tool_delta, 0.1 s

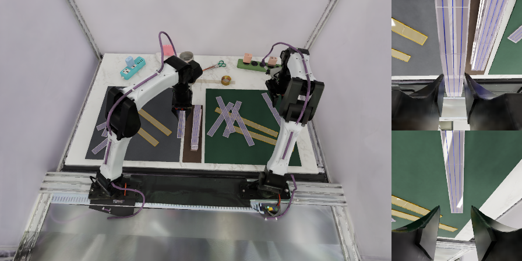R 382 797 595, 0 100 -1, 97 0 26, 44. L -64 748 486, 0 100 -1, 100 0 -6, 27. Camera 866, -1 87 49, 100 1 0

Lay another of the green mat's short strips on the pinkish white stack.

R501502502501500499501 L499500501501500501490
